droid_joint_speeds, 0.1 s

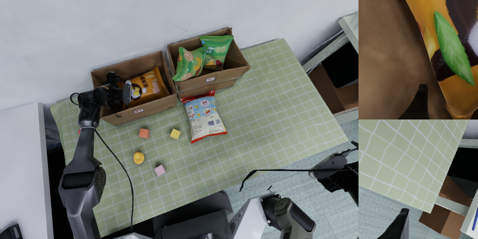R joints -59 38 -35 15 49 -106, 139 -456 254, 49 -50 -71, 45 -56 70, 99. L joints -8 151 -134 -11 42 112, 633 179 64, 55 -19 -81, -73 36 -58, 72. Camera 236 3 763, 25 -7 -97, -26 -97 0

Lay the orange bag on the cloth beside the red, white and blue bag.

[0.00, 0.00, 0.00, 0.00, 0.00, 0.00, 0.00, 0.00, 0.12, -0.16, -0.03, 0.04, 0.04, 0.34]
